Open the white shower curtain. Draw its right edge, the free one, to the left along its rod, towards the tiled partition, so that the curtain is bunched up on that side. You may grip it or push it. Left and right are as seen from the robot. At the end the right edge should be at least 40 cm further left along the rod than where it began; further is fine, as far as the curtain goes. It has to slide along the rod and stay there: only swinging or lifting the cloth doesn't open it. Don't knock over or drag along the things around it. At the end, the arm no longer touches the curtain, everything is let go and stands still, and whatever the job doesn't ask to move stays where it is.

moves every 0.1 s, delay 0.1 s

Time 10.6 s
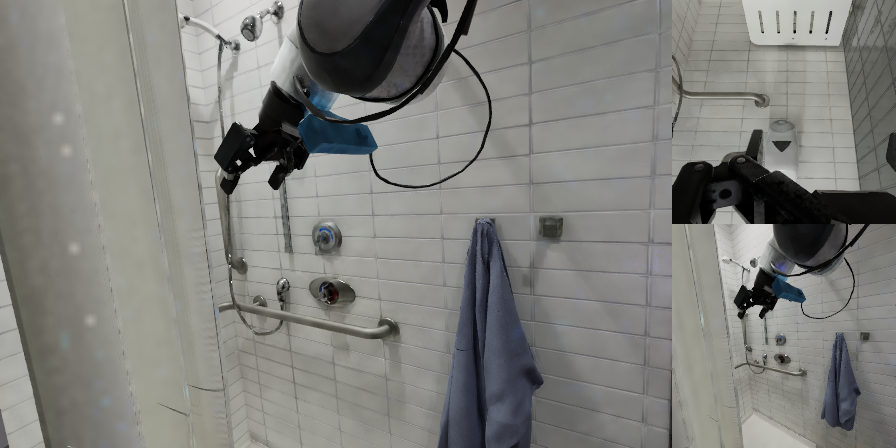C507 R466501376442571541443500418084e597442285

R557501477499497499500
R540504482499497499500
R526505486
R516506490
R511506492
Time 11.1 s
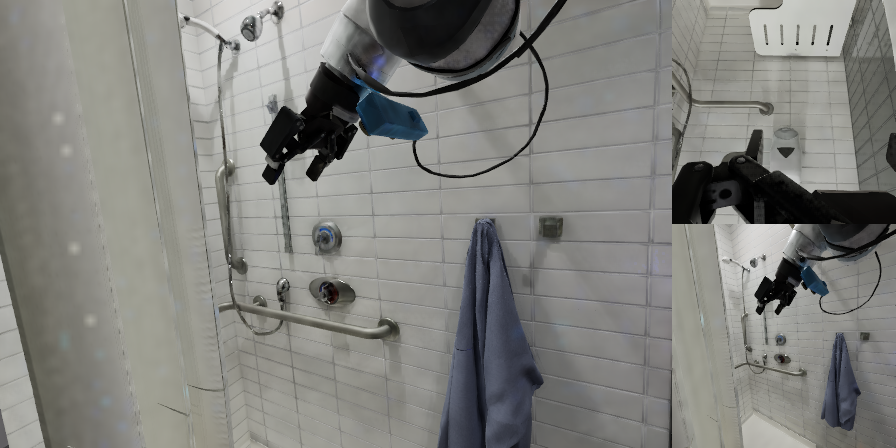C507 R481499371443572540443500418084e611442279

R509506494
R509505494
R508503494
R506501495
R503499495
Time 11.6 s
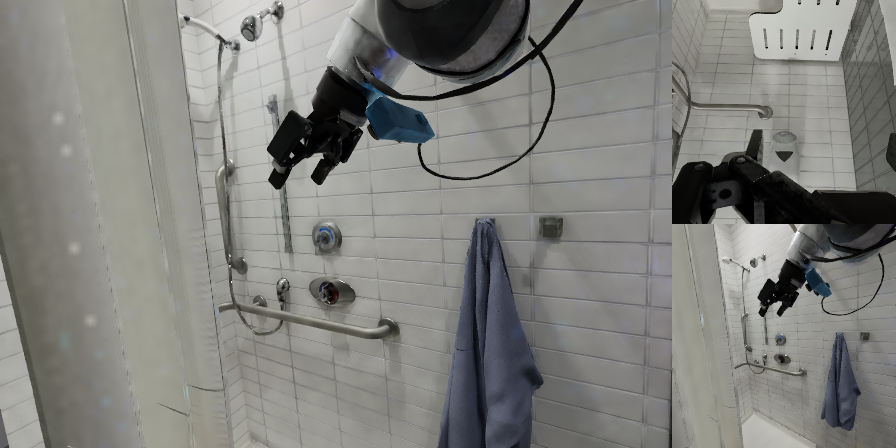C507 R483501370443572539444501417084e612442278

R500499497
R498500498
R497500499
R497501500
R498500501
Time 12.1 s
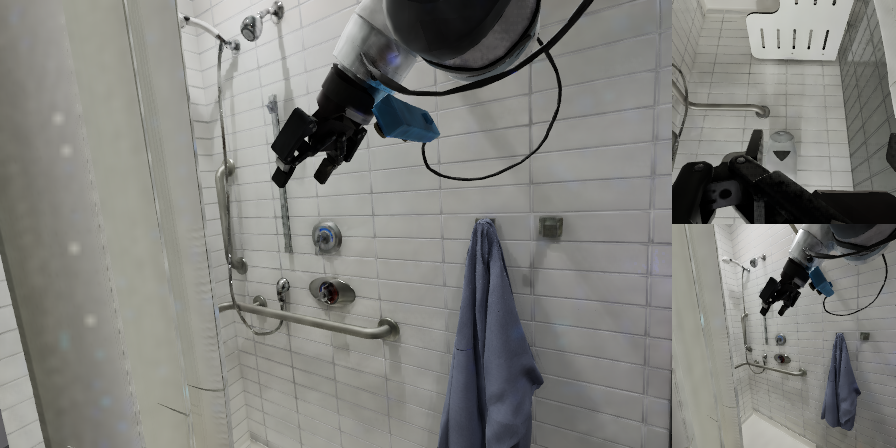C507 R483501369442572538445500417084e614442277

R498500501
R498500502
R498500502
R498500502
R498500502
R498500501
R498500501
R498500501
R498500501
R498499501
R498499501
R499499501
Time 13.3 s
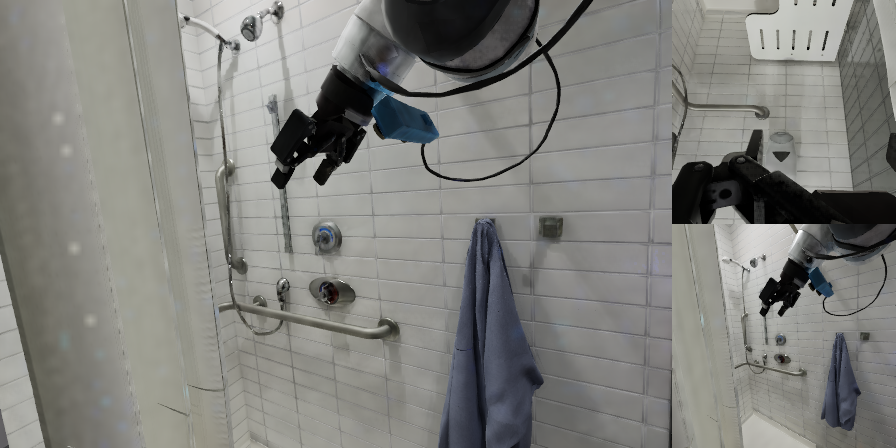C507 R483501369442572538445500417084e613442277

hold
hold
hold
hold
hold
